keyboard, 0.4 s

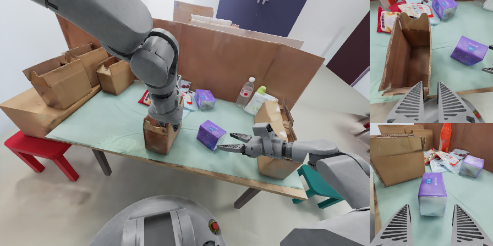R 259 519 449, -58 58 57, 70 0 71, 103. L -7 420 409, 10 93 36, 97 0 -26, 34. Base. Head -15 45. Camera 603, 8 69 72, 99 -12 0

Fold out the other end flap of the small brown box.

R> a1 f2 w1 L> d1 r1 s2 H 0.0 0.2
